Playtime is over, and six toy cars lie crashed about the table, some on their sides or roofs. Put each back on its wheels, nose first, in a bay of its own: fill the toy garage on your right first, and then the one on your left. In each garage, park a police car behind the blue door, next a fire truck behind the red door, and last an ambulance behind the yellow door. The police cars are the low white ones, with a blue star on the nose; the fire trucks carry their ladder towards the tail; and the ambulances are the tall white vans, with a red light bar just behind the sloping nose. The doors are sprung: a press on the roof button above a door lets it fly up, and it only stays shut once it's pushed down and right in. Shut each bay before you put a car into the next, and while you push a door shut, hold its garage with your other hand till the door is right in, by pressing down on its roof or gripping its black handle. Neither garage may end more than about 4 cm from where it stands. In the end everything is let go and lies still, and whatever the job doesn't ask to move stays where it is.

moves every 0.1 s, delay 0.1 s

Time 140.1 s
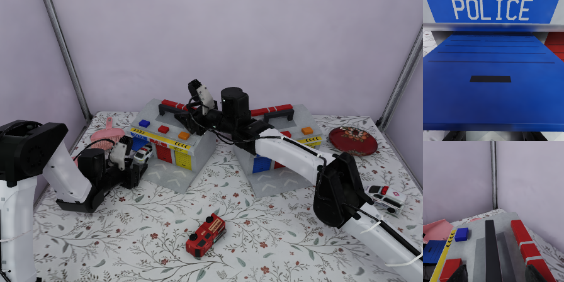C540 R475622431415511552553500585050 L440661412540536584590499457053

R502503501 L495488490502502498460
R502503501497500498500 L499486497503502499461
R502503501497500498500 L500487497503502499486
R502503501497500498500 L500488497502502499495
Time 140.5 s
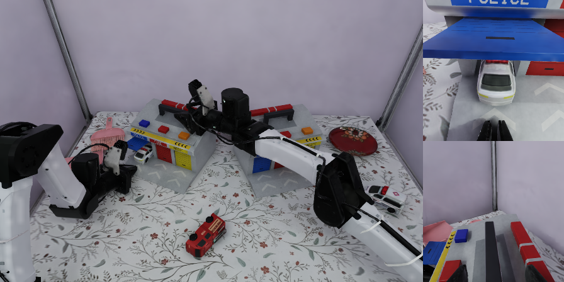C540 R475622431415511552553500585050 L438661409540536584591499458000

R501502501 L499489497
L499490497
L498495498
L504505507498500500500
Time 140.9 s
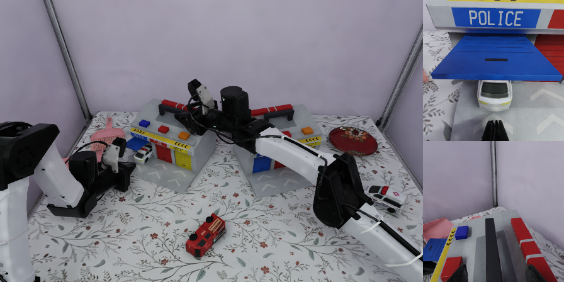C540 R475622431416513552553501585050 L438657409541533585590499457000

L510512517497499501500
L515512526497498501500
L516513533497498501500
L518516532497498501500
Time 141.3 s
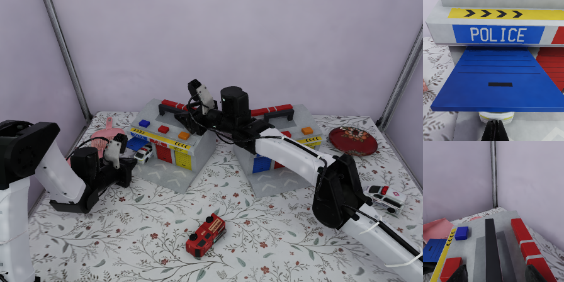C540 R475622431416512552553500585050 L440656414542531585590499456000

L516518531496498501500
L514517530497498501500
L514515528498498500500
L510514519498498501500
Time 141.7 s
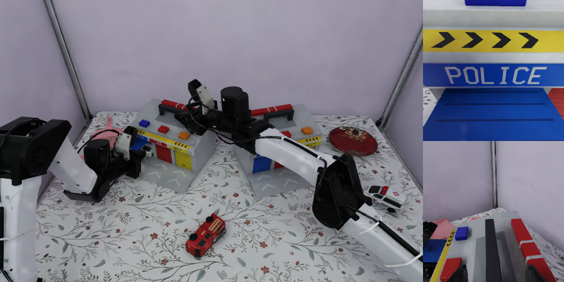C540 R475622431415512552552500585050 L444656422543530585589499455000

L506515511497497501500
R500501500499500500460 L499510500498498501500
R500501500499500500460 L494503494501499500500
R500501500499500500465 L486505473498500502500
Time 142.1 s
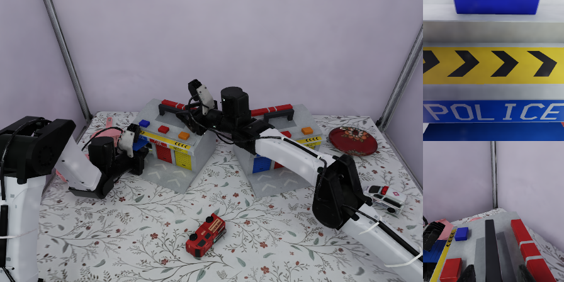C540 R475622430415511551552501586015 L446656424543529585589500455000

R501501501499501499485 L480506454495501503500
R502501501499502499486 L475499443490501504500
R502501501499502499486 L475491443488501504500
R501501501 L479476453489500503500
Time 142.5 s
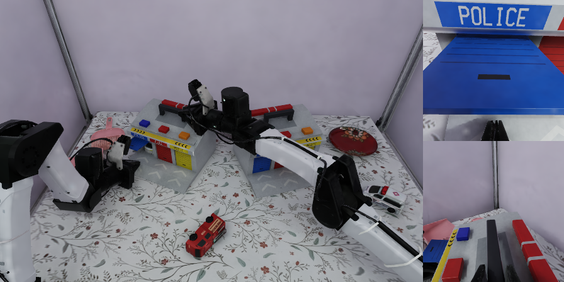C540 R475622431415511551551500586015 L438656408542537583590497456000

R501502501 L482468459489499503500
R501502501 L496450492498499503500
R501501500 L508437519505499503500
L517467534501500503500
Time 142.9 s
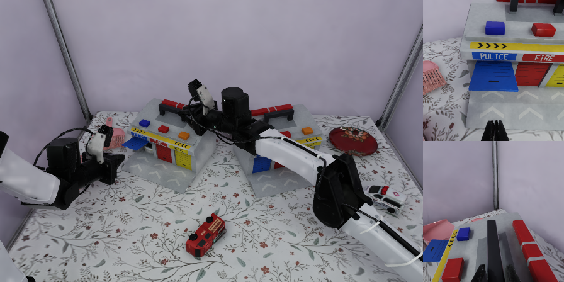C540 R475622430415511551551500586015 L434636402541534585590499457000

R501501501 L520496539497500502500
R501501501 L514518525493499502500
L506530513490498502500
L501521506492497502500
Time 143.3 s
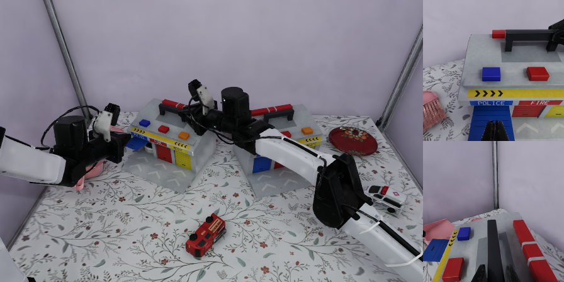C540 R475622430415511551552500586015 L439633410543534584589500455000

R501501501 L501508506496497502500
L501505507498498501500
R501501501 L502504507498498501500
R501501501 L502504506
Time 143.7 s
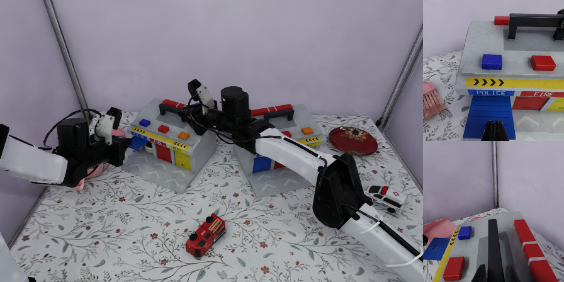C540 R475622430415512551552501586015 L439634411541536584590499456000

R501501501 L502505504
R501501501 L500506502
L499504500
hold
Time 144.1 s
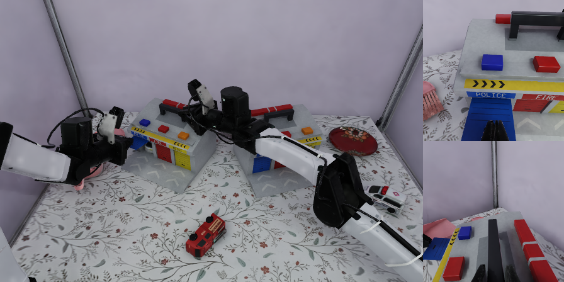C540 R475622430415512552552500585015 L439636412540538583590499457000

hold
L500498500
hold
hold
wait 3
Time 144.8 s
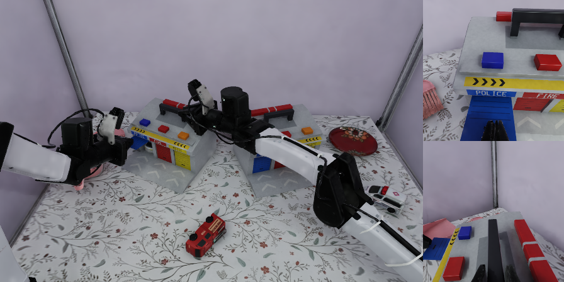C540 R475622430415512552552500585015 L439636412540538583590499457000

hold
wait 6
R499538494491498493490 L499497508506502499500
R497575487483497486490 L498496515511504499500
R497601479477495481490 L498513515510504499500
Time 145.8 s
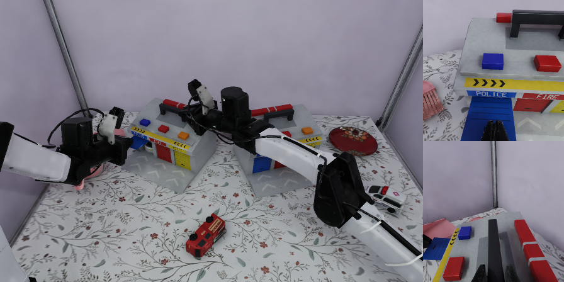C540 R475622430416512552553500585015 L440635413541535584590500457000

R497624472471494477490 L497529511506504499500
R496639465468492474490 L504530511506503498500
R496655458465489472490 L511525512508503497500
R490652451465486473490 L514530514507502496500
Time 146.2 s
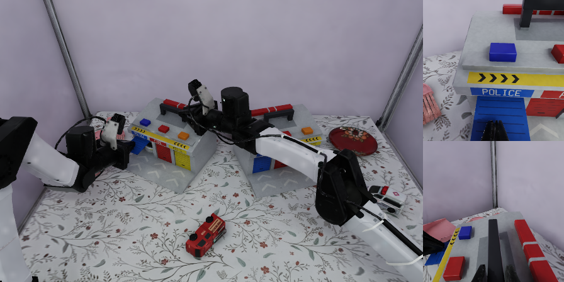C540 R475622430416512552553500585015 L439645417542530586590501456000

R485649443464483473490 L513537516505501496500
R482648438464480474490 L516535518503501497500
R478647432464478474490 L516531518502501498500
R478647433464479474490 L516519517502502499500
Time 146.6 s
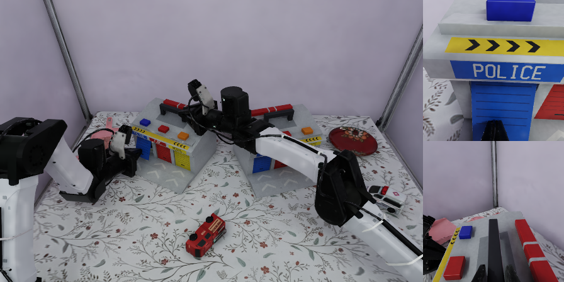C540 R475622430415512552552501585015 L442657422543527586589499455000

R479647433464479474490 L514509516503502499500
R479647434465479475490 L512507510
R479647434465479475490 L511506504
R479644434465479475490 L507506499
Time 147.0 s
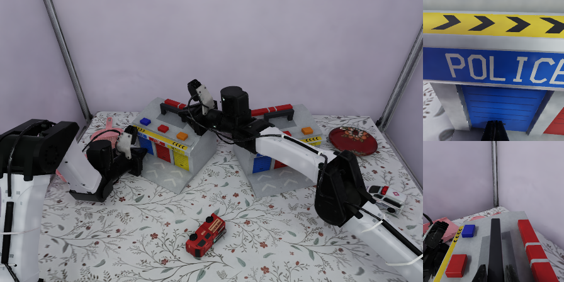C540 R475622430415513552552501585014 L444658427544524587589500455000

R479644434465479475490 L505505498
R479645434465479475490 L505505498
R479647434465479475490 L505505498
R479647434465479475490 L505505498
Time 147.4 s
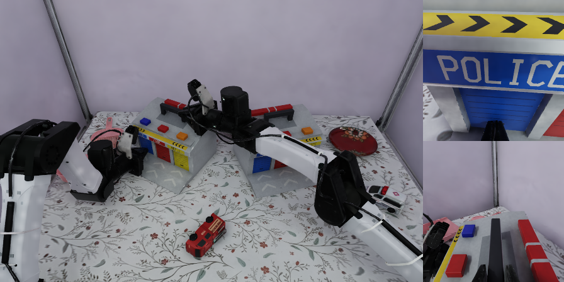C540 R475622430415513551552501585014 L444658427544524587589500455000

R479645434465479475490 L505505498
R479644434466479475490 L504504499
R479644434466479475490 L503504499
R484619453473486480490 L495497483501503500500
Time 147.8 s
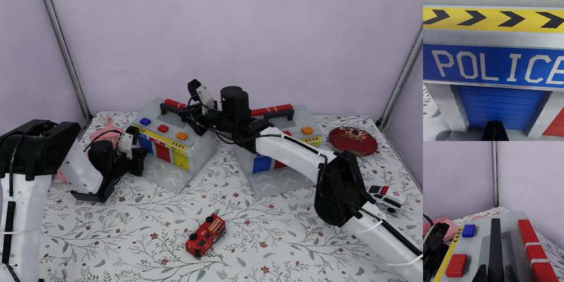C540 R475622430415513551552501585014 L444658427544524587589500455000

R488589471482492486490 L486490466502504501500
R492554484489496492490 L480481458503504501500
R496519497496499498490 L477471457502504502500
R501502504499501501537 L478447483509503502500
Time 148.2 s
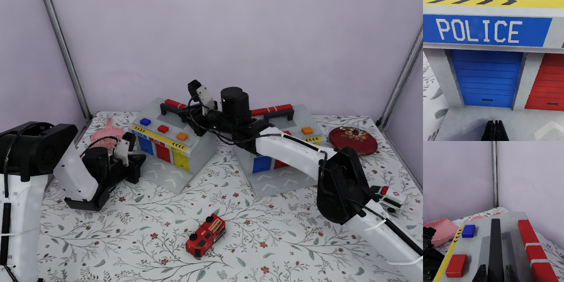C540 R475622430415513552552500585014 L443659418546525585588499453000

R505481510503503504537 L484427502515503502500
R505480509506502505532 L490421507517504503500
R502477507510500507500 L491424504515505504500
R507477496509496504500 L490425501514504505500
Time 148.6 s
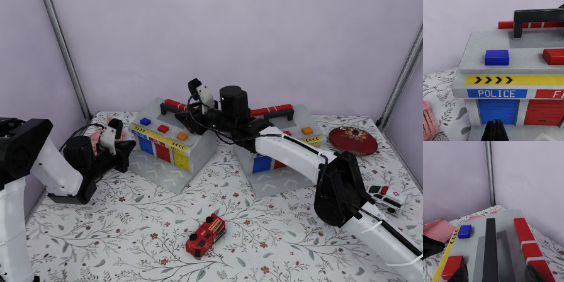C540 R476622431417514554555503583050 L439637418548512587587507451000

R513476488507495502500 L489426498514503505500
R524477479505495494500 L489427495513503505500
R530475474505495488500 L490429492512503506500
R514482458507491480536 L489431489510502506500
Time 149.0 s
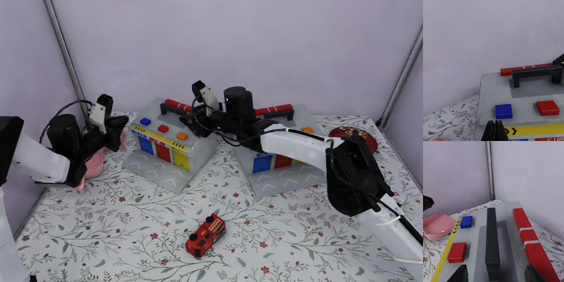C540 R482625426419524554556503583050 L437614418550500587585517451000

R495487442509487472536 L489432486509502506500
R480483427513481467523 L490440483504501506500
R467480413517474464500 L491449482499500506500
R471484402517468462500 L496455480492498506500
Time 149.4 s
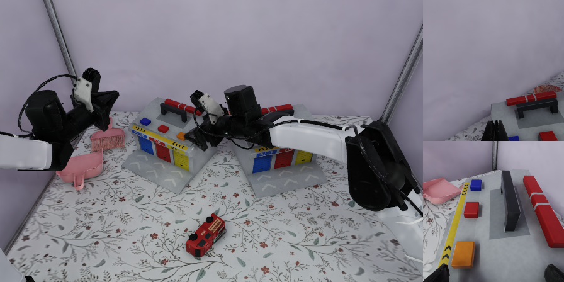C540 R484630410427550547547487587085 L436593414551493586584525452000

R480483404518465462500 L500458478486496505500
R497478412519463463500 L510482484476495504500
R508479416518461463500 L518507490467495503500
R517480422517459464500 L522546498459494504500
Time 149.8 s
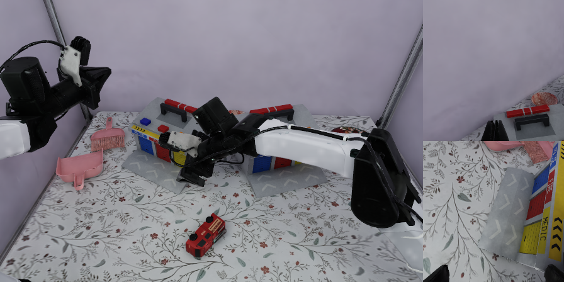C540 R481638381445578530508469595086 L440575409551500586584523450000

R521477425516457466500 L518576503454493506500
R526479431514455467500 L512593502453491508500
R529482437512454467500 L509596498455491510500
R528481446510456470500 L508587492460492511500
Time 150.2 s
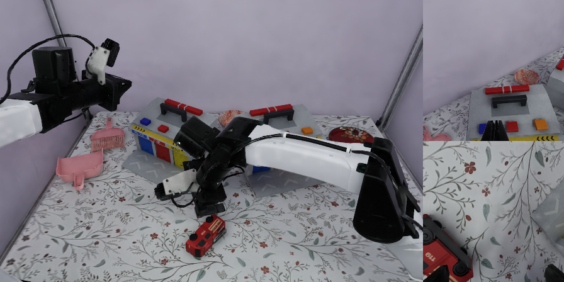C540 R491643358473595519460471587086 L449595411548537580584507447000

R526481453508457473500 L509575489465493511500
R517486466504465481500 L508559489473496510500
R510493476501472486500 L507549490479498509500
R500494487499481495500 L500531492486498507500
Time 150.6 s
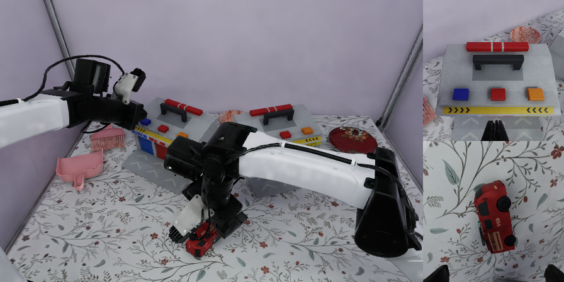C540 R501640346496598518428484568086 L455615410541562567585500447000

R492495495499487500500 L495515494492498505500
R487496496499490504500 L493504496496498503500
R484495497499491506500 L493499497
R482494497499492507500 L494499497
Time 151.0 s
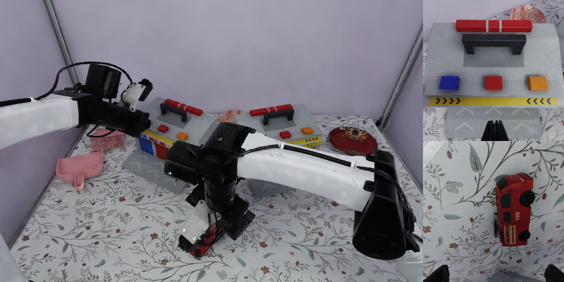C540 R504640346501598518424489564086 L455619409539567563586500448000

R482495497499492507500 L494499497
R482495497499494507500 L495499497
R484496497499495507500 L495498498
R487498497499497505500 L497497499
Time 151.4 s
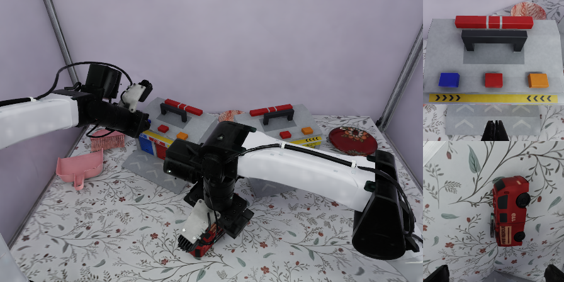C540 R501639345497598518422486560086 L455620408538569562586499448000

R492500498499498503500 L498496500
R496500499 L499495500
L499495500
L499495500
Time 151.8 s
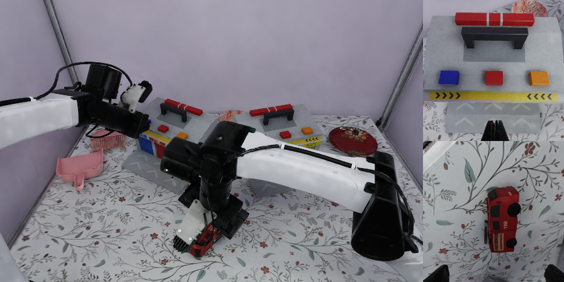C540 R499639345493598517421484559086 L454620408537569562586499449000

L499496500
L499496500
L499497500
hold
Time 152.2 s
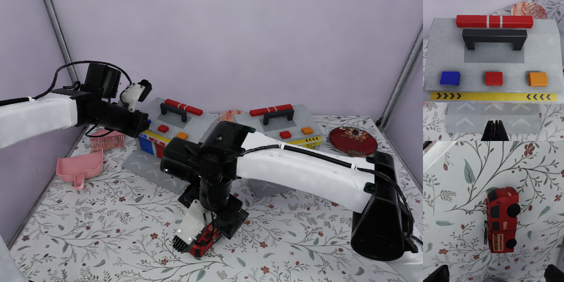C540 R499639345493598517421484559086 L454618408538568562586500449000

hold
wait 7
R496510507501501502500 L509511513494500503500
R490520513503500505500 L517520526488499507500
R491535513502500504500 L527523543489499507500
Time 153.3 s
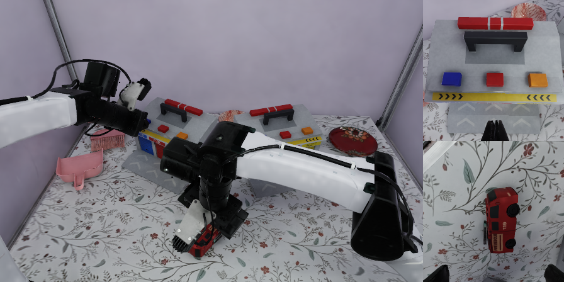C540 R498640345492598517421483559086 L455616412537569563586500449000

R496545511501500501500 L532532548490500506500
R495536509 L522552518486501506500
R494529510502499503500 L509562496484500506500
R494526510502499503500 L494576467476499510500
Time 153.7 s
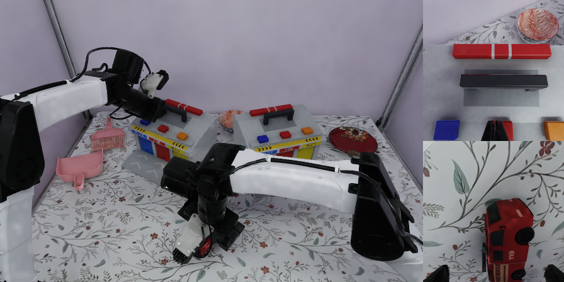C540 R497653346493598517421484559086 L462624424534574558586501448000

R496526509 L486589452469499513500
R500523507500499500500 L485594449467499513500
R504520505499499498500 L486597448466499513500
R505515504 L486595449467499513500
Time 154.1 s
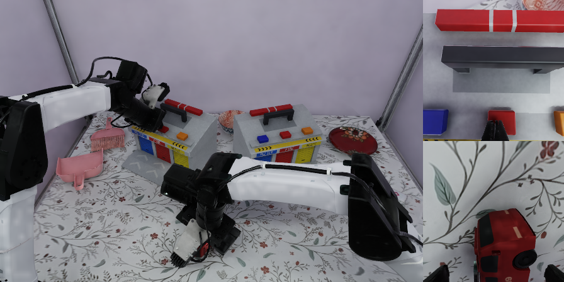C540 R496658347492598518421483559086 L461630422532578553586500449000

R506510504 L487592450467499513500
R505508503 L497551471481500506500
R505507503 L507511493495501499500
R505507503 L510483503502502496500
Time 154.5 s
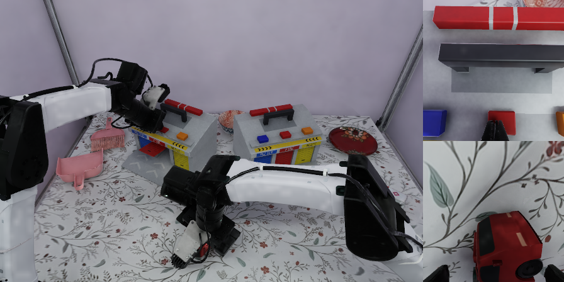C540 R496659347492598517421483559086 L461630422532578553586500449000

R505507503 L512457512508502494500
R505506503 L500461495509502493500
R502503502 L489465477512502492500
L479486452507501494500
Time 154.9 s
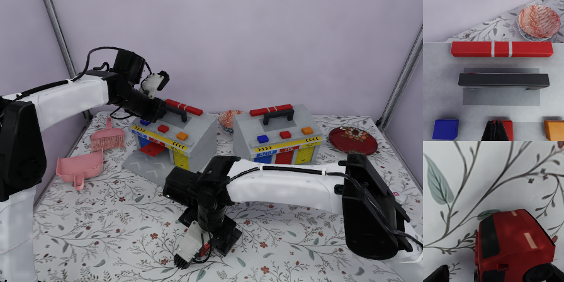C540 R497661348493598517420485558086 L461619422535572560586501448000

L474497443504500496500
R499499498 L486499464503501497500
R499500498 L497504483502502498500
L504508498
